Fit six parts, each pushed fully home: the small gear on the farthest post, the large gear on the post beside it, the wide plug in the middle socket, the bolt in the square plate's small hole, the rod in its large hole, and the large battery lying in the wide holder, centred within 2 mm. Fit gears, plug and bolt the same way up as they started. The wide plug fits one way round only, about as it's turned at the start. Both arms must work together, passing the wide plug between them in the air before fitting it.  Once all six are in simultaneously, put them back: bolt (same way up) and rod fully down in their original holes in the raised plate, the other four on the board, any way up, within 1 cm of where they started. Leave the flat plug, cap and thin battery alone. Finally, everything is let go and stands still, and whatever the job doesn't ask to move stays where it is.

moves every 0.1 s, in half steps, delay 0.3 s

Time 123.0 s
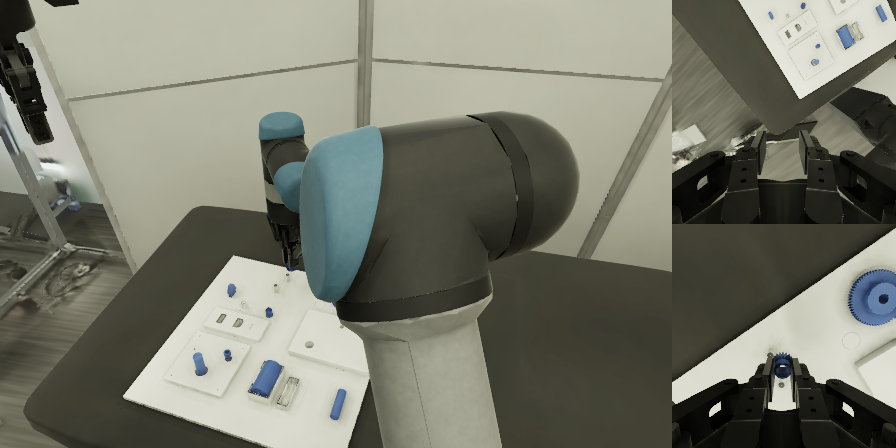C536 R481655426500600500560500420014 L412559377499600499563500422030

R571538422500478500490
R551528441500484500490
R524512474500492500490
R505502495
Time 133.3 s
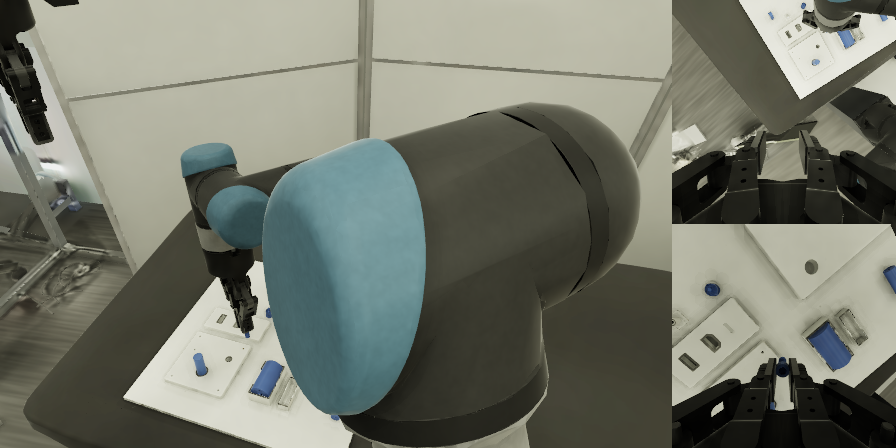C536 R469651383509598483551481416012 L412559377499600499563500422030

R554518508
R541516506
R501508496
R501508496
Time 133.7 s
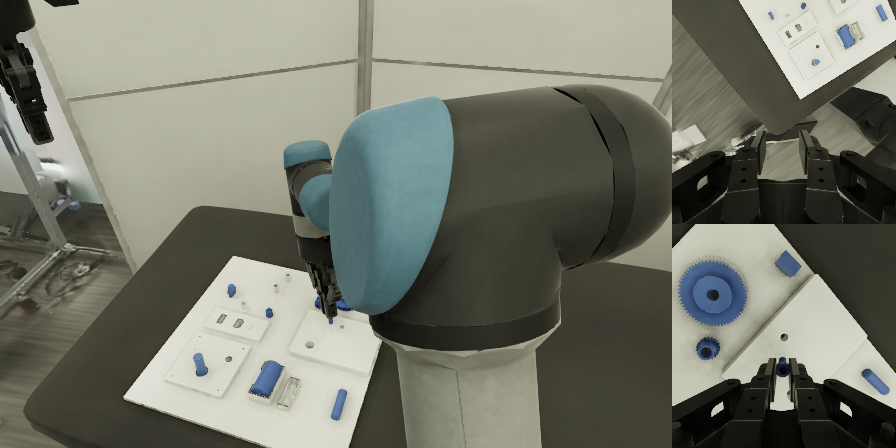C536 R506658396511596476541473413012 L412559377499600499563500422030

R501506496
R500506498
R500504498
R500504498
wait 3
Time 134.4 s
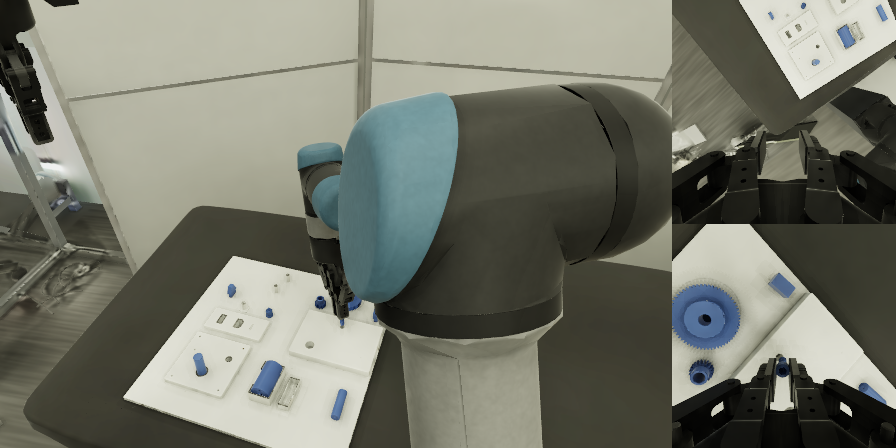C536 R506659395512596475541472413012 L412559377499600499563500422030

R500504498499500496490
R500508498501498494490
R500508500501498494490
R500506500
R500506500
R498506500
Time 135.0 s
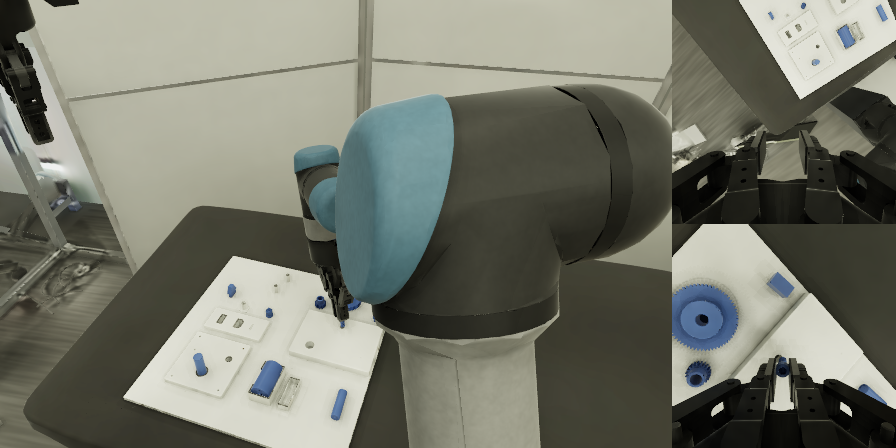C536 R506660395515596476541472413012 L412559377499600499563500422030

R498506502
R498504502
hold
hold
